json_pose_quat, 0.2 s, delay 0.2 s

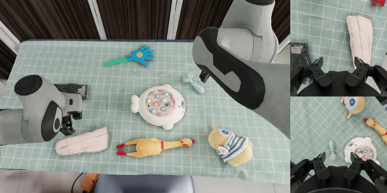R 587 -239 239, 0 0 -100, -69 72 0, 68. L 422 305 100, 1 1 -100, -98 -19 -1, 85. Camera 210 -11 854, 40 2 -91, 5 -100 -1
{"right": {"position": [0.587, -0.239, 0.239], "rotation": [0.001, 0.373, -0.928, 0.000], "gripper": 0.068}, "left": {"position": [0.422, 0.305, 0.100], "rotation": [0.006, -0.770, 0.637, 0.000], "gripper": 0.085}}

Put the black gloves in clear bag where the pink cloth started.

{"left": {"position": [0.530, 0.299, 0.086], "rotation": [0.001, -0.768, 0.640, 0.000]}}
